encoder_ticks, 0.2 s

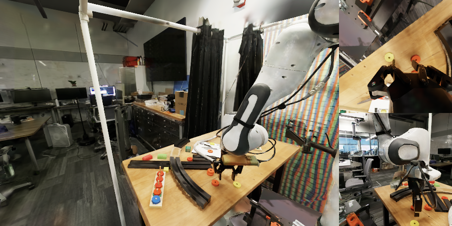R joints -15 1 -1 -163 0 166 30, 348 -100 36, 0 0 -100, 72 69 0, 59. Camera 128 480 524, 72 -65 -24, -68 -73 -3
1877,2062,2037,190,2053,3936,2387,59

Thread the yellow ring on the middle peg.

1858,2013,2017,142,2054,3935,2340,58
